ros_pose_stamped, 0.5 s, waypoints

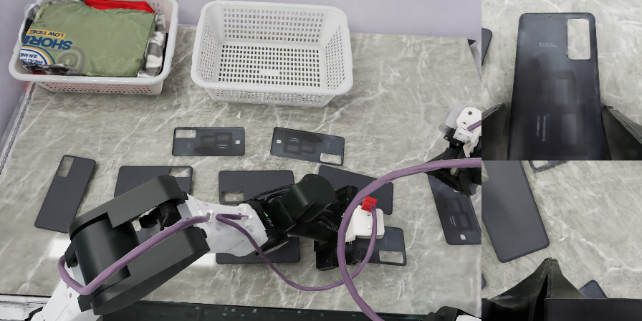R 295 -328 126, 52 62 -59, 83 -54 17, 2. L 190 -211 19, -8 -92 -40, -100 9 -1, 84. Camera 9 12 702, 46 0 -89, 1 -100 0
right_pose: {position: {x: 0.2947, y: -0.3283, z: 0.1260}, orientation: {x: -0.763, y: -0.459, z: -0.431, w: 0.145}}
right_gripper: {position: 0.0023}
left_pose: {position: {x: 0.1900, y: -0.2108, z: 0.0190}, orientation: {x: 0.562, y: -0.618, z: 0.375, w: 0.402}}
left_gripper: {position: 0.0844}

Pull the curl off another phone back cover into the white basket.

right_pose: {position: {x: 0.4429, y: -0.2874, z: 0.1656}, orientation: {x: -0.843, y: -0.352, z: -0.403, w: 0.060}}
right_gripper: {position: 0.0000}
left_pose: {position: {x: 0.1918, y: -0.2141, z: 0.0463}, orientation: {x: 0.552, y: -0.613, z: 0.392, w: 0.407}}
left_gripper: {position: 0.0858}
